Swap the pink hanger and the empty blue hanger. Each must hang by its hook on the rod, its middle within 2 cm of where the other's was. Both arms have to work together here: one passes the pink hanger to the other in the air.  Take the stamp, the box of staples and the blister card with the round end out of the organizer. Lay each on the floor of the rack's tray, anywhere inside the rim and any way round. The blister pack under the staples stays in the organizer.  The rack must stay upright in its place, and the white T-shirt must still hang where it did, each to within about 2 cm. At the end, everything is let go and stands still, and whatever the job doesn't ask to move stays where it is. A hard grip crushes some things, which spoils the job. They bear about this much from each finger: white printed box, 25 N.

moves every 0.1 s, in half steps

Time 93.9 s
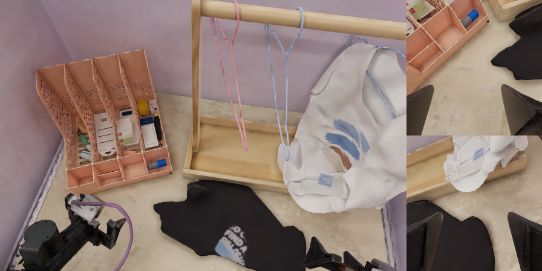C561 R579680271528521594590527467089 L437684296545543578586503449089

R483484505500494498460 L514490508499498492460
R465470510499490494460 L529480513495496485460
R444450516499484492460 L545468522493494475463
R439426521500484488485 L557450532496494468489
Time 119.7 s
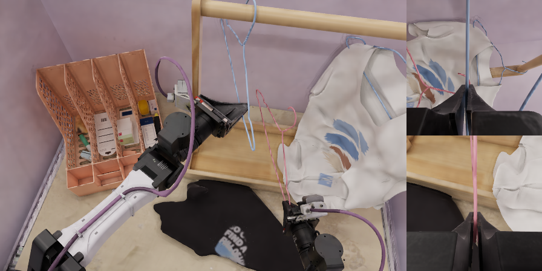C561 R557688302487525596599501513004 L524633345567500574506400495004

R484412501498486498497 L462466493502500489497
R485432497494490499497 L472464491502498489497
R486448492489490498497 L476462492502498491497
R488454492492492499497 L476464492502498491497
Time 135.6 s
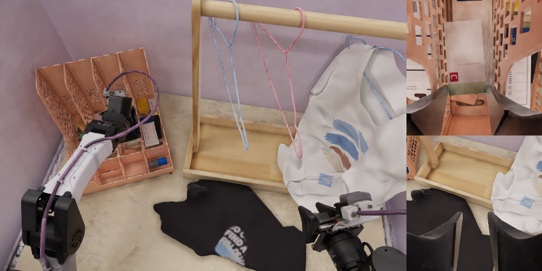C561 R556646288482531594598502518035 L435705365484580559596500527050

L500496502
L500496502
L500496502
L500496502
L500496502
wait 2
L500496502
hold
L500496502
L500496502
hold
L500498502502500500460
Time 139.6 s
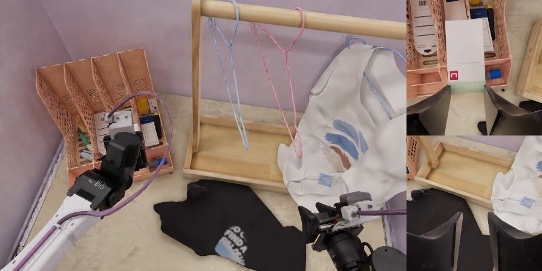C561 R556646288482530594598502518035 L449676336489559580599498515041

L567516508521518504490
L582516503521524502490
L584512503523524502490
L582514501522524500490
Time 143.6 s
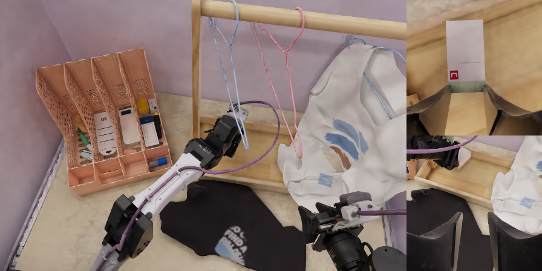C561 R556646288482530594598502518035 L521707358535567566587502451041

L497552494488498500490
L497550494488500500490
L497546496490500502490
L498534498492500501490
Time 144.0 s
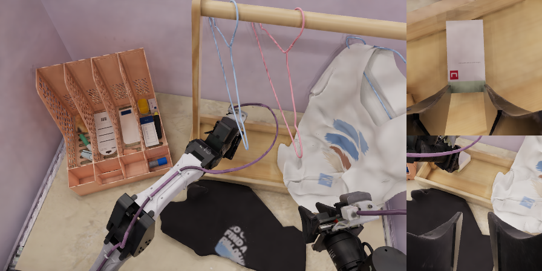C561 R556646288482530594598502518035 L521713358534570563588500452041

L498514500
hold
hold
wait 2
L500498498500500500515
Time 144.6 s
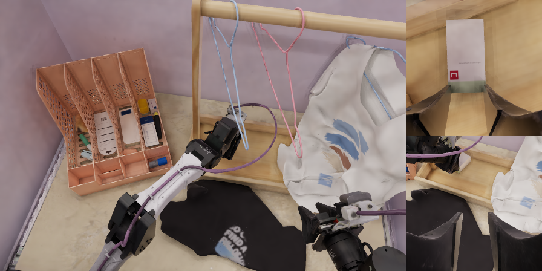C561 R556646288482530594598502518035 L521714358534570562588500452041

L500498498500500500515
L500498498500500500515
hold
hold
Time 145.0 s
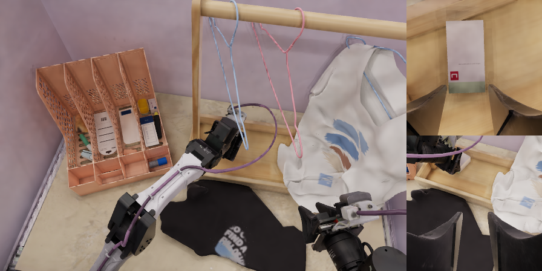C561 R556646288482530594598502518035 L521714358534570562588500452055

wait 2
L497484494
L494470489
L488448478
L480424467
L469412451
L460408440506500497500
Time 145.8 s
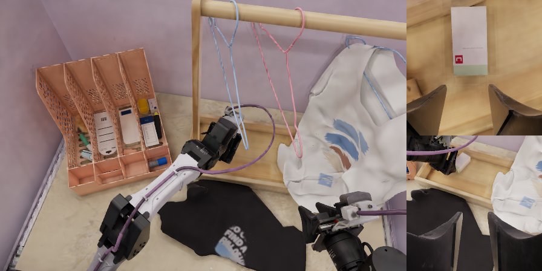C561 R556646288482530594598502518035 L516710352532573560588500452055

L466430449505500495500
L467446453509500492500
L467464453509500492500
L454480437507500495500
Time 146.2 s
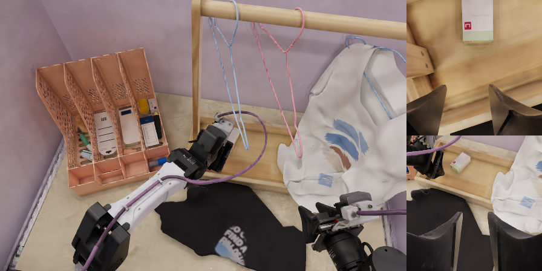C561 R556646288482530594598502518035 L507706342532574559588500452055

L474472460509500494500
L476456468513504492500
L472448469513506494500
L452458450508508499500
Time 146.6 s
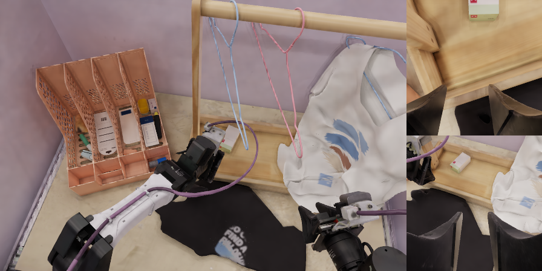C561 R556646288482530594598502518035 L500704334532574559588500452055

L444448451506512501500
L441442458507516503500
L434446463507520507500
L421456470504522511500
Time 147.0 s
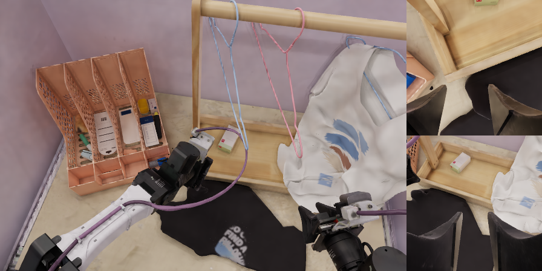C561 R556646288482530594598502518035 L492695328535572560585501448055

L413468471499526516500
L418476475497528517500
L416488487495532519500
L414498496494534521500
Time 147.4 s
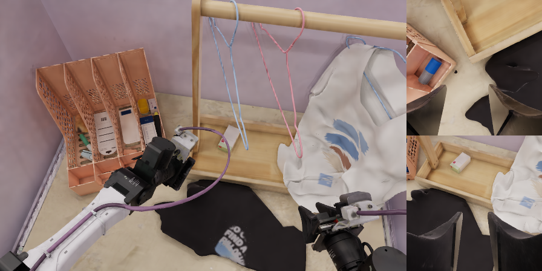C561 R556646288482530594598502518035 L479690327537574557580506440055

L414502506494536523500
L413502512492538524500
L420492517496540521500
L425486524497542519500
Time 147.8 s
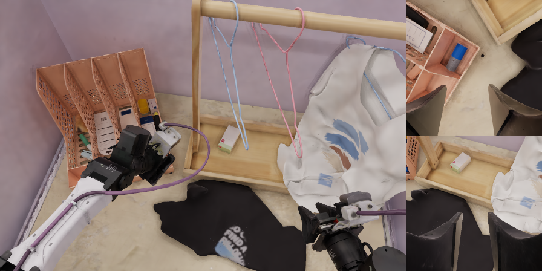C561 R556646288482530594598502518035 L464689331535579551572512431055

L452498513497536515500
L451510511493536516500
L445516512489536518500
L433514521489538518500
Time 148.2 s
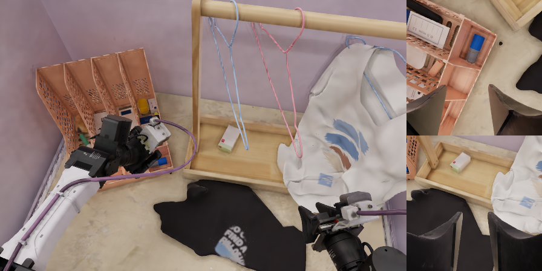C561 R556646288482530594598502518035 L454687335536581546562516423055

L444512516490530514500
L443514511490532514500
L447514510489536516500
L436512518489540516500
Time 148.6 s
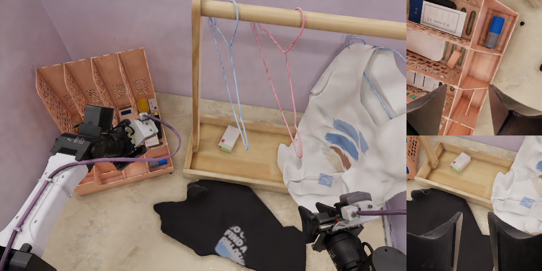C561 R556646288482530594598502518035 L444686340535584541552520417055

L449514511490532512500
L445518508488532512500
L446520506486534513500
L439516520488536514500
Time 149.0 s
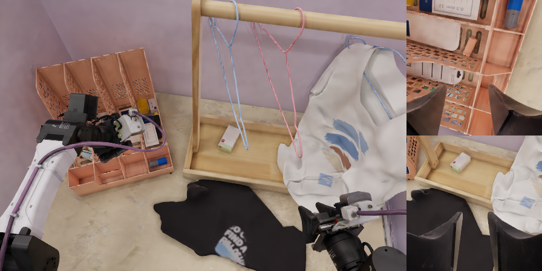C561 R556646288482530594598502518035 L433685345533587537541522412055

L437526522488530510500
L446536516487526508500
L466538512487522505500
L481536510488520502500
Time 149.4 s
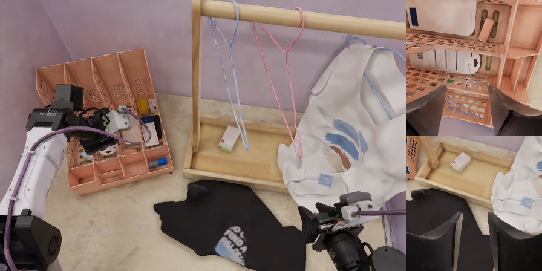C561 R556646288482530594598502518035 L423688351530589533533523408055

L491528504490518500500
L494526501489514498500
L496526501491510498500
L498528502491508498500
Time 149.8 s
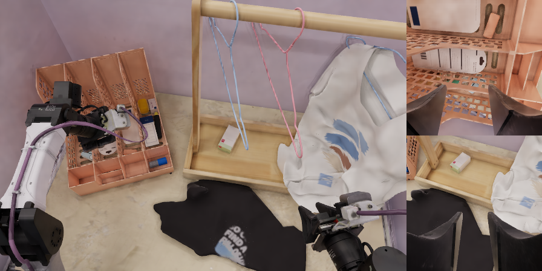C561 R556646288482530594598502518035 L421689353530590532529523407055

L500530502491508496500
L499530504491508496500
L497528507493506495500
L498526500491506496500
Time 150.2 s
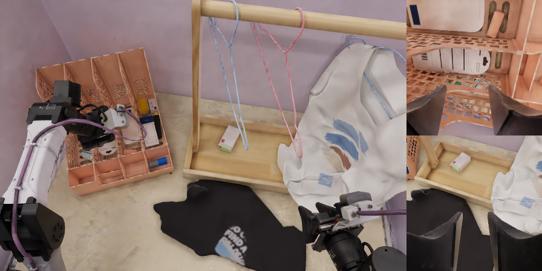C561 R556646288482530594598502518035 L419691355530590531529522407055

L503522495491506496500
L507518495493506495500
L509518492493506495500
L508518490493506495500
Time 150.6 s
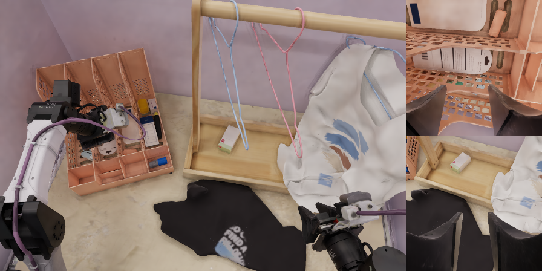C561 R556646288482530594598502518035 L419692355530590531529522407055

L508518490493506495500
L506518491493506495500
L504516491493504497500
L503512493494502499500
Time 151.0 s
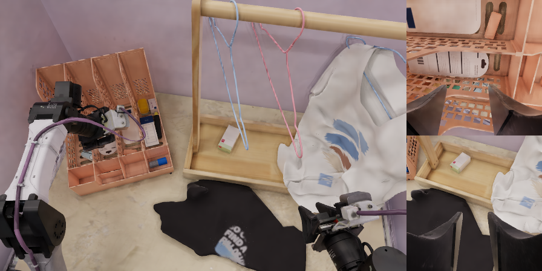C561 R556646288482530594598502518035 L420693355532590528527520406055

L501504496
hold
L500494502
L501492504
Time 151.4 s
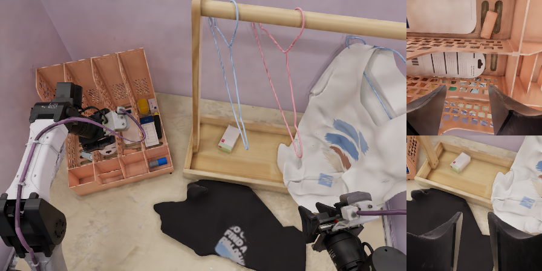C561 R556646288482530594598502518035 L420694354533591526527518405055

L501494504
L501496504
hold
hold
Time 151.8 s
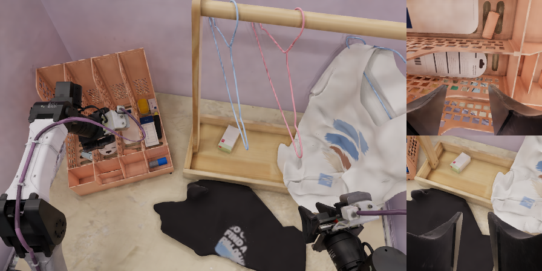C561 R556646288482530594598502518036 L420694354533591527527518405055

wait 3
L500520500
L500538502
L501568504498500500500
L501584506
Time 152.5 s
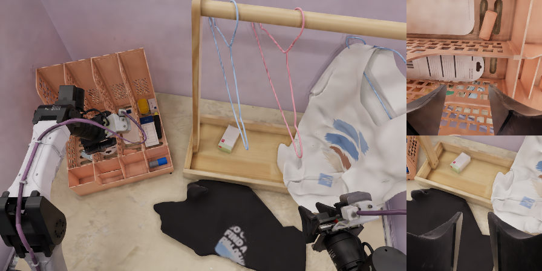C561 R556646288482530594598502518036 L420699353533591525526516405055

L500584512
L501584514
L501568516506500501500
L499554514508500501500
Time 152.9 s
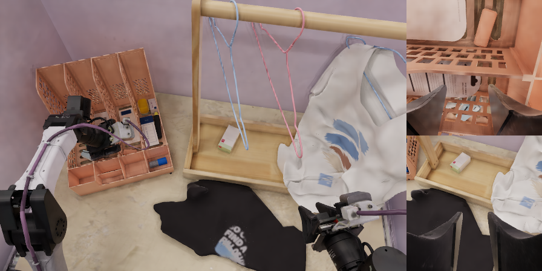C561 R556646288482530594598502518036 L420711354533591524526516405055

L499532514508500501500
L498518511506500501500
L498508513511500502500
L496508513513500504500
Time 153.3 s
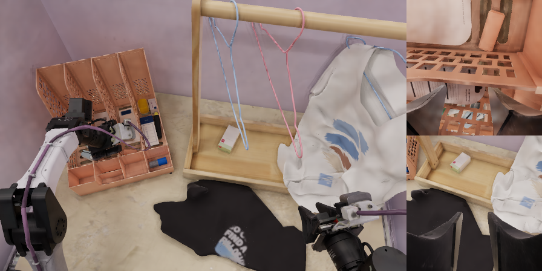C561 R556646288482530594598502518036 L420714355533591527526519405055

L493506520519500505500
L491496526526500507500
L488486533534500510500
L487480537539500513500
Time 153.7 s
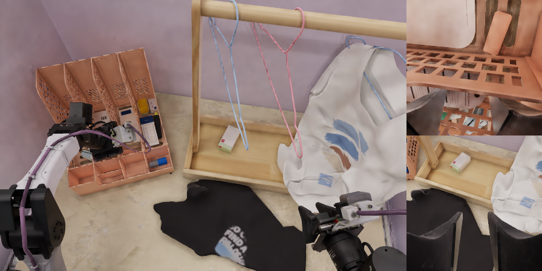C561 R556646288482530594598502518036 L420715357532588534526526407055

L483468542546498516500
L484456546552498517500
L486442545559498520500
L488432545563498521500
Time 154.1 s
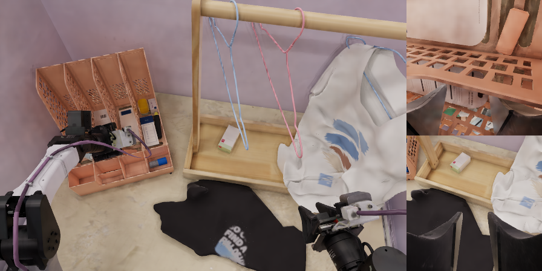C561 R556646288482530594598502518036 L418713360528582550525544414055

L488428545567498522500
L488424545567498522500
L488422543569498524500
L490420543569498524500
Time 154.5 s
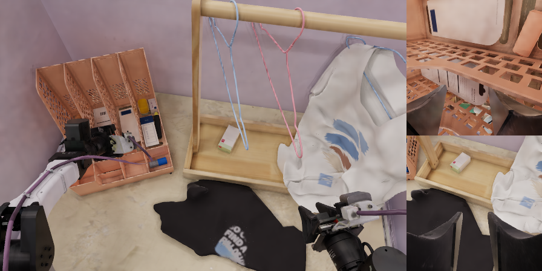C561 R556646288482530594598502518036 L418709362525569568522564426055

L489424539568496524500
L488428535564496525500
L489440528548494520500
L490452522535494516500
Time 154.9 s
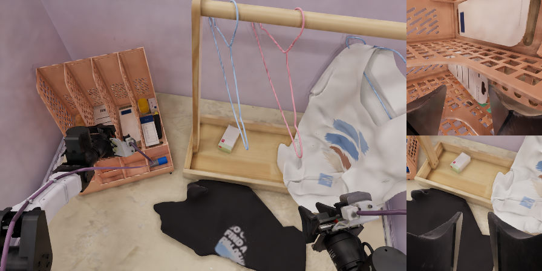C561 R556646288482530594598502518036 L418703365521555581517580442055

L490462514523494512500
L492468510518494509500
L493474507516494507500
L495476505513496506500
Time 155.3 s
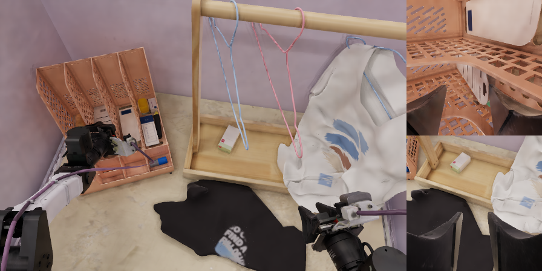C561 R556646288482530594598502518036 L417702366519551584515583446055

L495478505511496504500
L497480505509498502500
L499482504506498501500
L498484502
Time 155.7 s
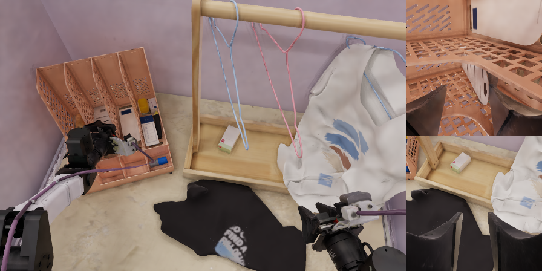C561 R556646288482530594598502518036 L417701367517549585514585449055

L500488500
L500490500
L500490500
L502494500
